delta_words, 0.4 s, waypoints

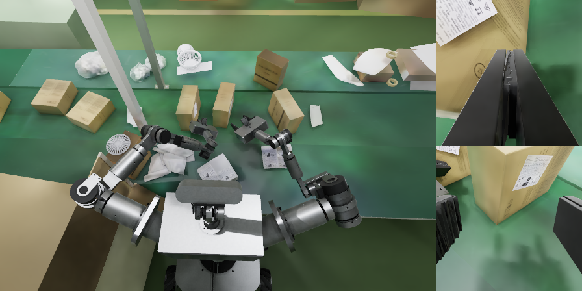R 92 1020 706, -43 52 74, 81 -13 57, 71. L -139 1133 789, -32 53 79, 87 49 2, 0. Camera 1198, -2 87 49, 100 2 0

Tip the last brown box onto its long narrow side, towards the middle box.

R right 0 L right 9 up 12 near 18 tipaway 1
